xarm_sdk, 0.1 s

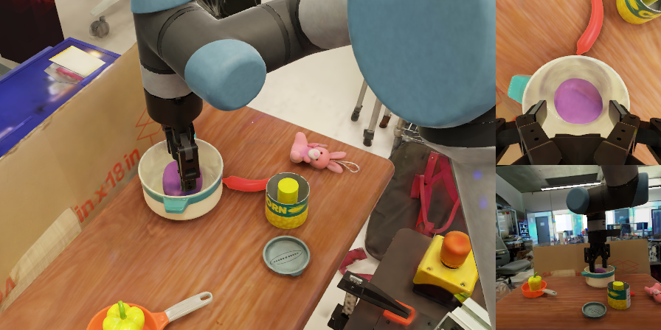R 641 -115 64, 0 0 -100, -78 63 1, 73. Camera 205 379 730, 38 -59 -72, -84 -54 0
arm.set_servo_cartesian([641.0, -114.6, 63.8, 179.7, 0.0, -128.9])
arm.set_gripper_position(734)

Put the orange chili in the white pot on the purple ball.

arm.set_servo_cartesian([643.0, -115.2, 91.2, 180.0, 0.2, -128.9])
arm.set_gripper_position(735)
